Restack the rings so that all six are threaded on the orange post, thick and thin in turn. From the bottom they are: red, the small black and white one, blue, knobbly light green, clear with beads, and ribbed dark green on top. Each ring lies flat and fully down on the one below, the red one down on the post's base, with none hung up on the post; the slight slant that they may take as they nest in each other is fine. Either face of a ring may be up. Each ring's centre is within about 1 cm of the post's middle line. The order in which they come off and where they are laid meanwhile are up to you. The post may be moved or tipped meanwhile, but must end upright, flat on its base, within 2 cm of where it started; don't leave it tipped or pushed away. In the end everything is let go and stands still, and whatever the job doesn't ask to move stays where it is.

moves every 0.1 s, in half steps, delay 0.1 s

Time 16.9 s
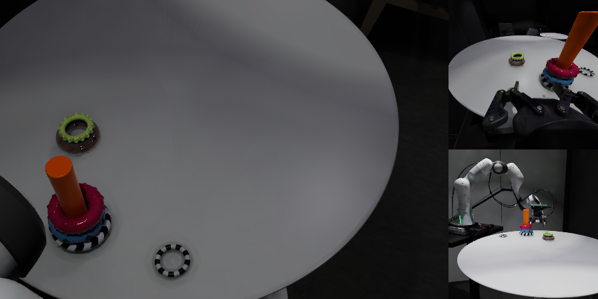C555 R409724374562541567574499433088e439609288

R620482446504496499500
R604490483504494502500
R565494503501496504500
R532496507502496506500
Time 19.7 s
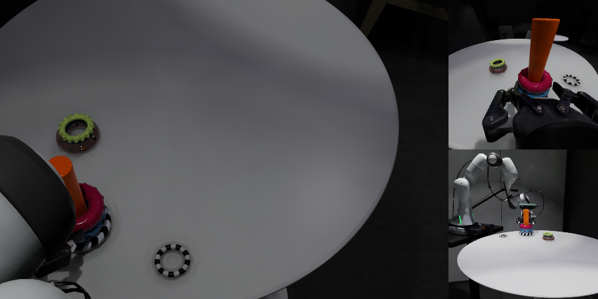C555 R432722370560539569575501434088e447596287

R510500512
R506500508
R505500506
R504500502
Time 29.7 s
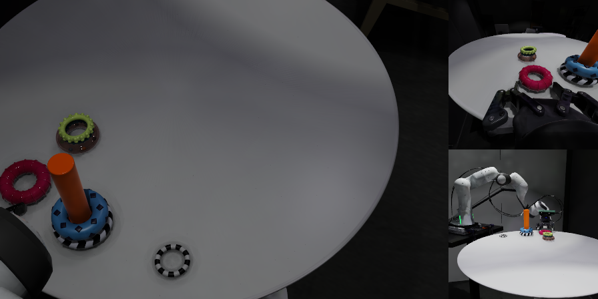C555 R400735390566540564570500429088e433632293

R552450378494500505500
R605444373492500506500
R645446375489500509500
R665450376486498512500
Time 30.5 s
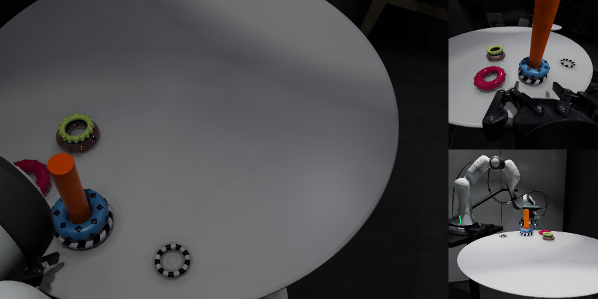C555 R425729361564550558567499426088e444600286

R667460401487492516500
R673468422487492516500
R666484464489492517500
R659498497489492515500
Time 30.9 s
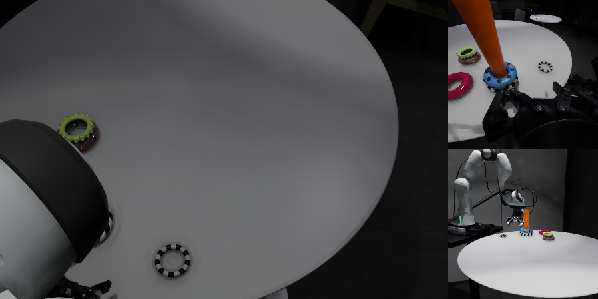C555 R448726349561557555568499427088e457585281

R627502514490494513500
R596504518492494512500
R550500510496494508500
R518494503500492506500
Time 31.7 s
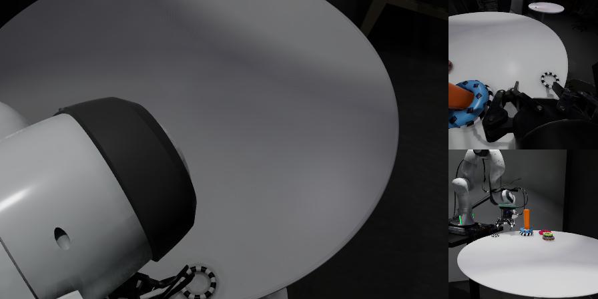C555 R470729351557564552568499426088e468579283

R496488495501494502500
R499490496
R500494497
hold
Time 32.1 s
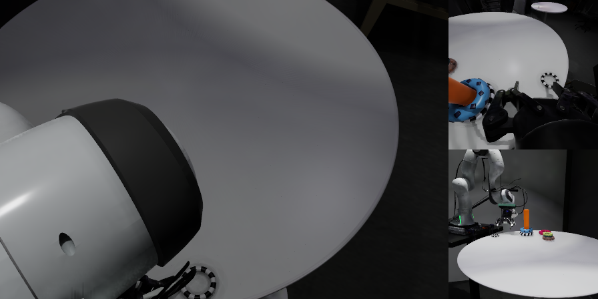C555 R470727351555564553570500428088e469578281

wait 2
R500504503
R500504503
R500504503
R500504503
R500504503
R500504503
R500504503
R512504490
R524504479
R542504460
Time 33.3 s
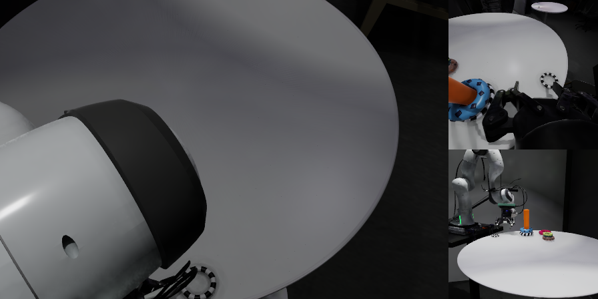C555 R470727350555564554570500428088e470578281

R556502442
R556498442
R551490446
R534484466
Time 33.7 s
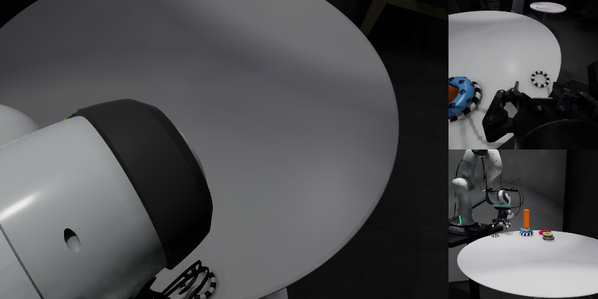C555 R477729344556564553570499428088e471577281

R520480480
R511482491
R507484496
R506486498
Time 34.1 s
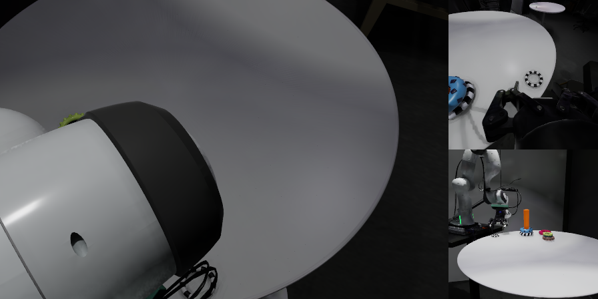C555 R479729340556564553570499428088e472576279

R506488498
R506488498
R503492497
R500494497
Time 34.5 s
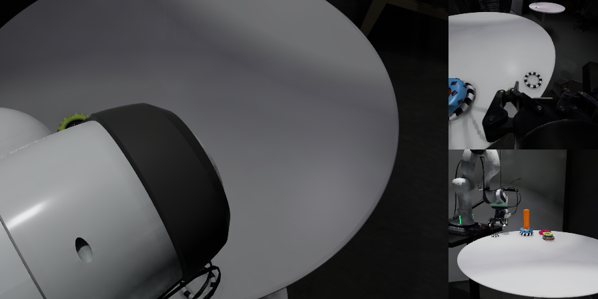C555 R480728340555564553569500428088e473575278

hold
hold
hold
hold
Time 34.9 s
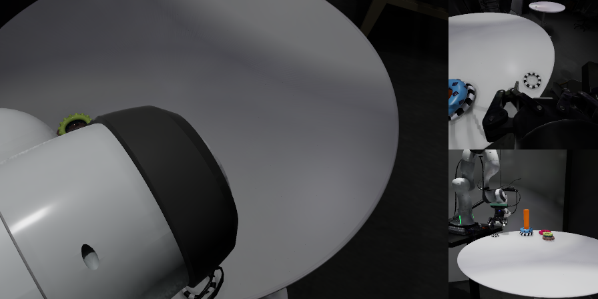C555 R480727340555564553569500428088e474574277

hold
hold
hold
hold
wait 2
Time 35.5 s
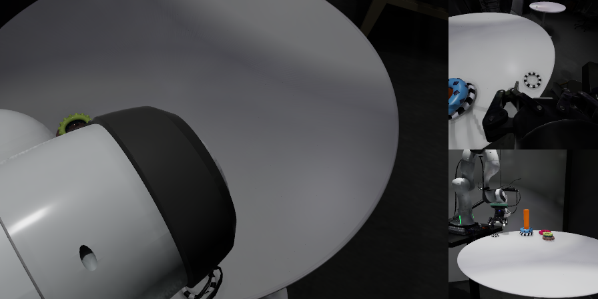C555 R480727340555564554570500428088e474574277

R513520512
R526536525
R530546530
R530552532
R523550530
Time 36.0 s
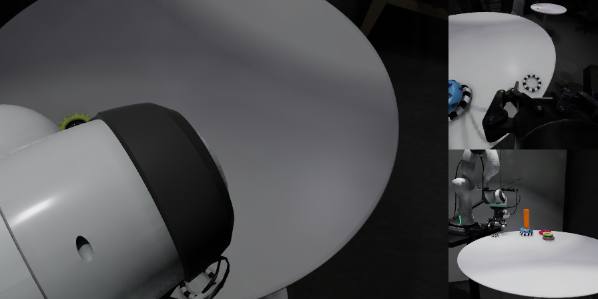C555 R483729342555563554571499430088e473576280

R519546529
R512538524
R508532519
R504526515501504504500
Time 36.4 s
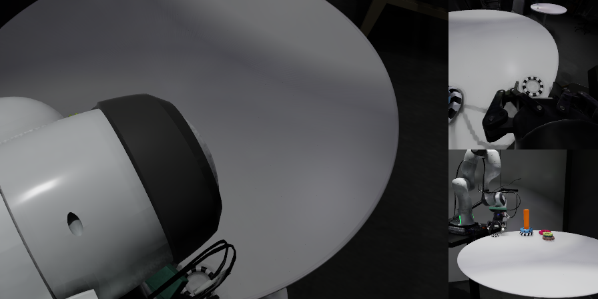C555 R486733345555563554571498430088e471579284

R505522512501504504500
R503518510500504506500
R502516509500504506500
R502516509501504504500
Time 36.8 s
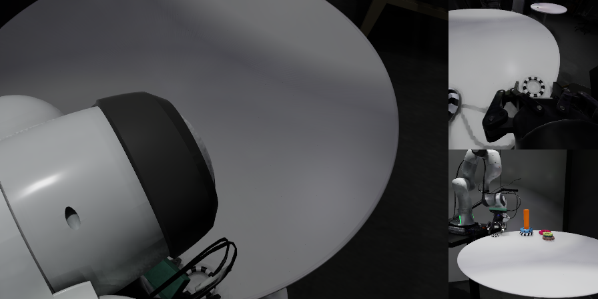C555 R487734346555563554571498429088e471580286

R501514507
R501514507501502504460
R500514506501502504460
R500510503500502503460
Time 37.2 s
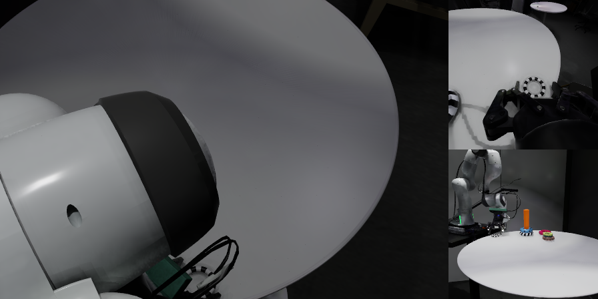C555 R487735346555564554570499429080e471580286

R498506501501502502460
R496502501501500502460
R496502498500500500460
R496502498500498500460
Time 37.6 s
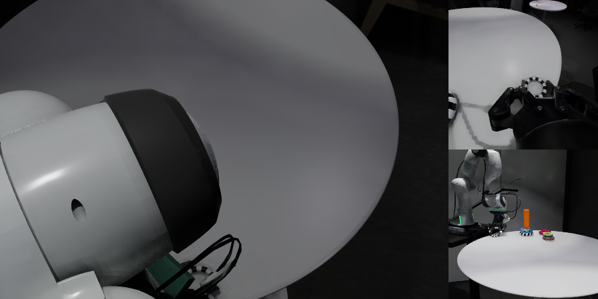C555 R488736347555564553570500428059e471581287

R496502498500498500460
R496502498
R496502498
R496502498
R496502498
R496502498
R496502498
R496496498
R496492498
R496476498
R496462498
R469454500
R444448502
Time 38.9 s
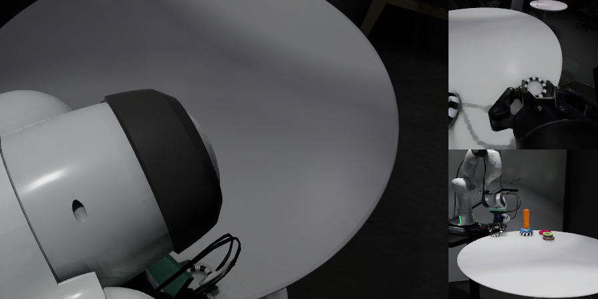C555 R487735347554564554570500429059e471581287

R403442503
R369436506
R343430509
R332426511501500492490
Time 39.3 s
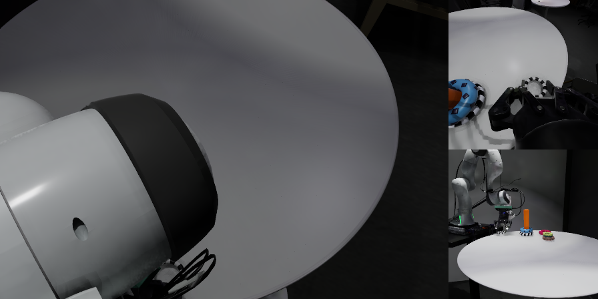C555 R472731349552567553570502428059e470579283

R330426510501500492490
R332430511499500490490
R338440522499500490490
R338454532498502488490
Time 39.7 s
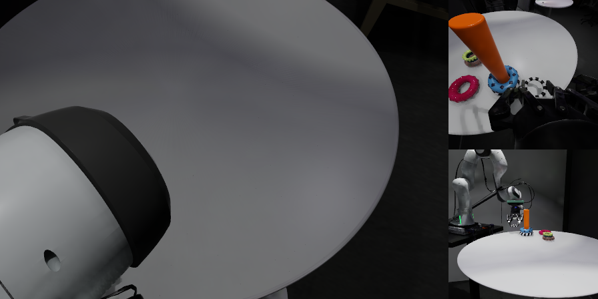C555 R444721352551566555571504429059e465579279

R347476558497502490490
R354494581495504488490
R376518610495504488490
R394536631494506487490
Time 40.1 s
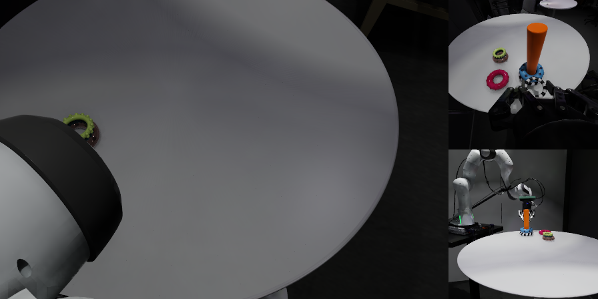C555 R420715362550566556571505430059e457585282

R419552639493504488490
R435560644494504490490
R454554620494504490490
R465544595494504490490
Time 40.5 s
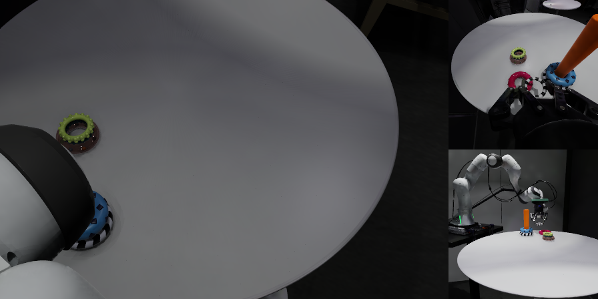C555 R408720384551565556571505430059e449600292

R476528552492504491490
R481512518494504492490
R485500494494504492490
R490494485494502492490
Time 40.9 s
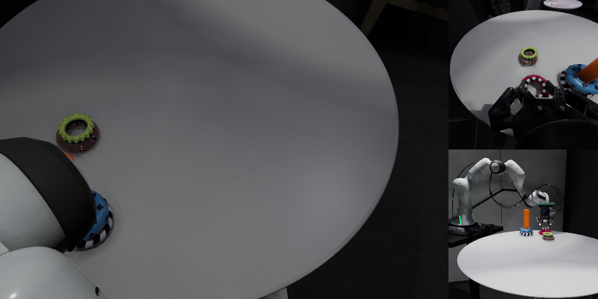C555 R405726395552565556571504429059e446611298

R493492480494502492490
R495492475495502491490
R495494478495502491490
R494496484498500494490
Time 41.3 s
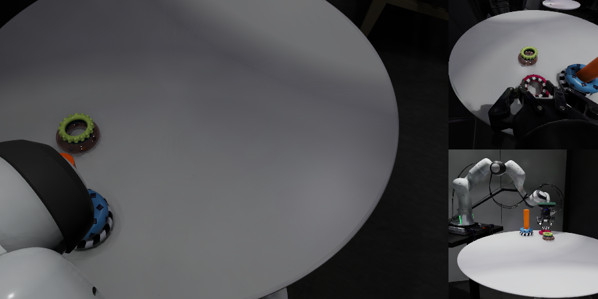C555 R404725394554565554570502429059e445612298

R498498494
R503500503
R508500506
R505500506
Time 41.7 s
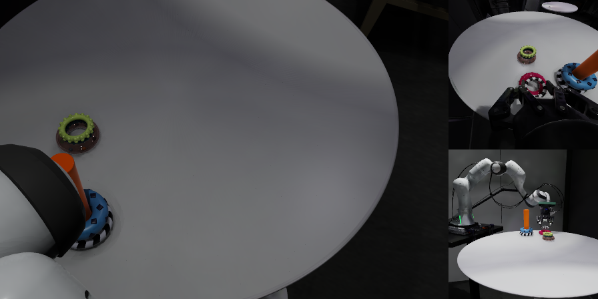C555 R403725392555564553570499429059e444612297

hold
hold
R496502498
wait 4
R508508509
R518512519
R522518523
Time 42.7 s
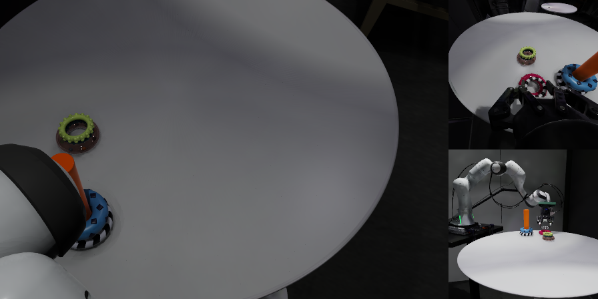C555 R404725393555564553570499428059e444613297

R522522526
R515526521
R510524518
R504518515
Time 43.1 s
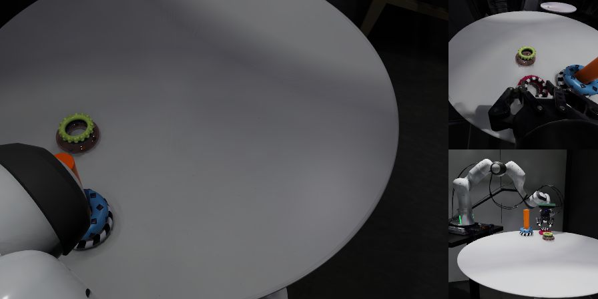C555 R407727395556564553569499428059e444614298

R500510513
R500504513501498502514
R500500513
R500500513
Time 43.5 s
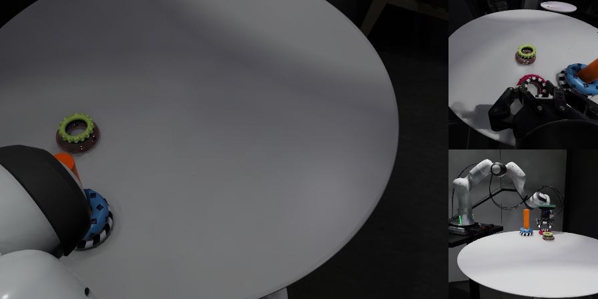C555 R407729395556564552569499428062e444615299

R502502512501498502496
R503502510501498502490
R502502509501498502492
R502500506
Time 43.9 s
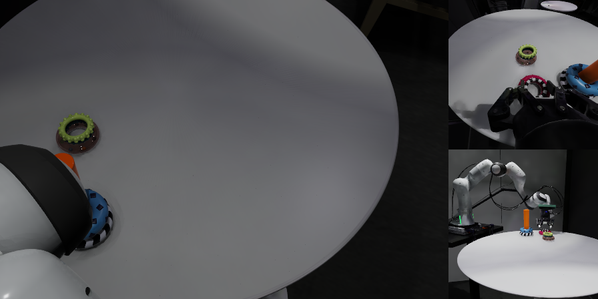C555 R407729396555565553569499428062e444615299

hold
hold
hold
hold
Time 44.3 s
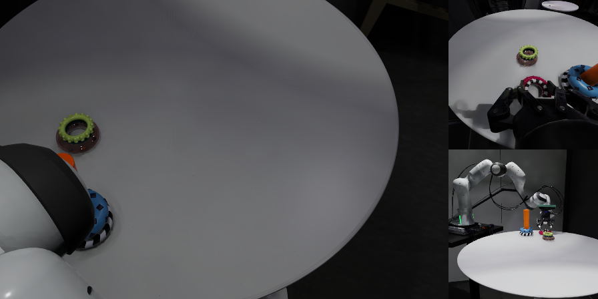C555 R408729397555565553570500429064e445615299

hold
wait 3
R500500497500500500524
R500500497500500500524
R500500497500500500521
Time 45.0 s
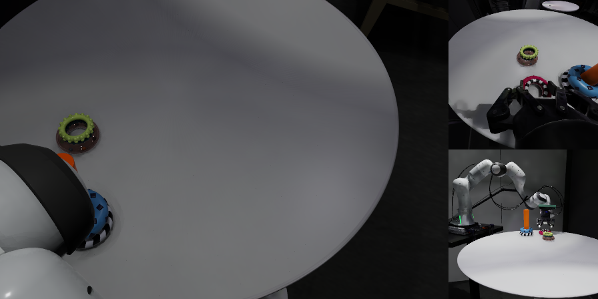C555 R407729397555565553570500429071e445615299

R503500497500500500512
hold
hold
hold
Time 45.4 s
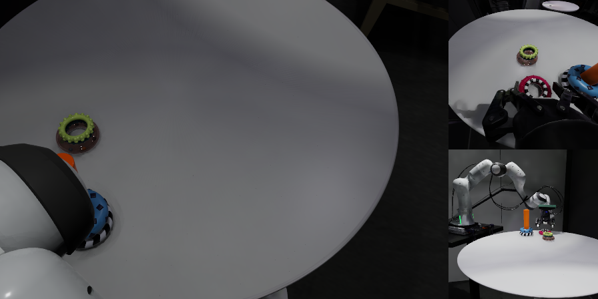C555 R407729396555564553570500429088e445615299

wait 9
R490490482
R482482466
R488478427509500489500
R499476391519500479500
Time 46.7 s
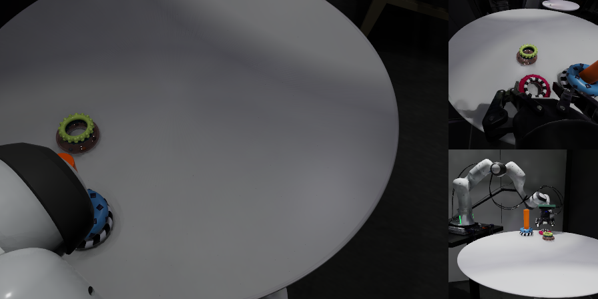C555 R406729395554565554570500429088e444614298

R533484362528502468500
R563490348534502463500
R595494373537502461500
R615494403537502461500
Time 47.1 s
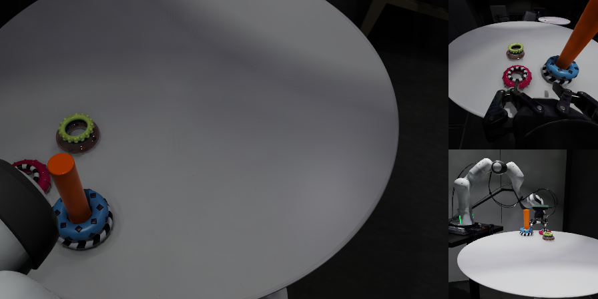C555 R409730376561551560570500429088e440610290

R610490447531502469500
R594488478526502475500
R558482498518500485500
R528480505512500490500
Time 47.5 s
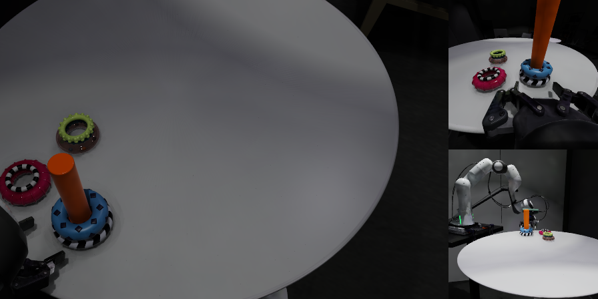C555 R425732365567534566570499429088e436609285

R507478505509500492500
R495476504508502494500
R493476504506502495500
R493478504506502495500
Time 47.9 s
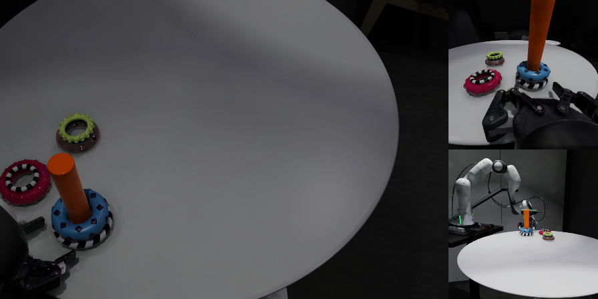C555 R428732366568532567570499429088e436609285

R491482502505500496500
R494490502
R496496501
hold
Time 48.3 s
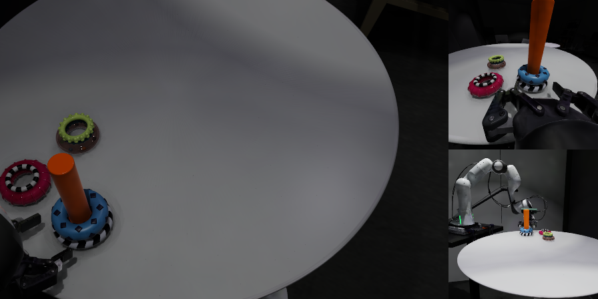C555 R427729366568529568571500429088e436609284

R500504503
R501504502
R501506502
R502506499
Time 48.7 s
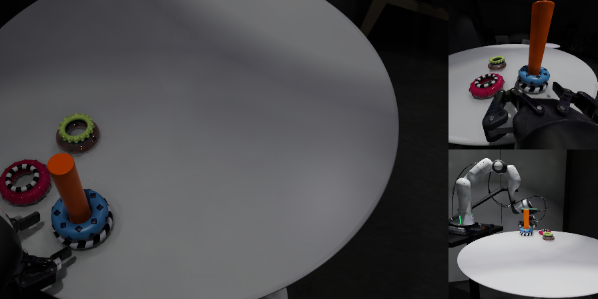C555 R427728366568528568571500429088e436609284

R502506499
R502506499
R502506499
R502506499
R511506509
R520506520
R525504526
R526504528
R520506527
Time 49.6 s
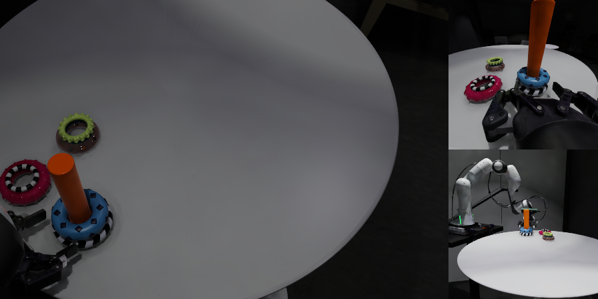C555 R430728368569527567569499428088e436609284

R515508524
R510508521
R507508520498494504500
R504508517498494504500
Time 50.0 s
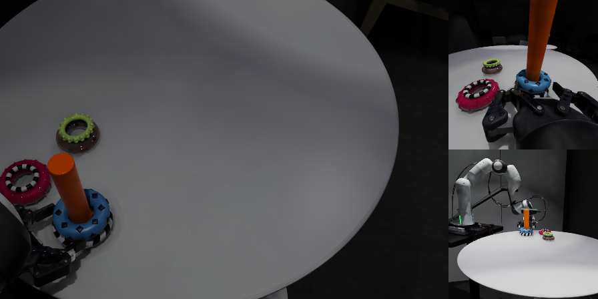C555 R433728370571527565568499427088e437609286

R503508516498494504500
R502508514497494503500
R499508514497494503500
R498508513498492504500
